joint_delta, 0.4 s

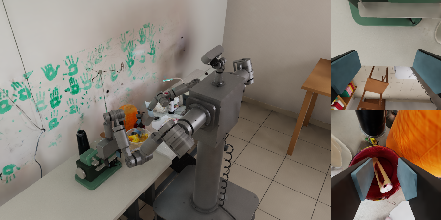R joints 160 -112 -10 35 64 -47 -163, 544 17 97, 42 29 -86, 75 -65 15, 35. L joints -122 -87 106 -109 -15 140 -25, 384 424 172, -3 2 -100, 3 -100 -2, 82. Camera -546 1206 1314, 49 -67 -56, -81 -59 0

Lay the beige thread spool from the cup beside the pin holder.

R505493456484541522500499 L498498501501501500498500
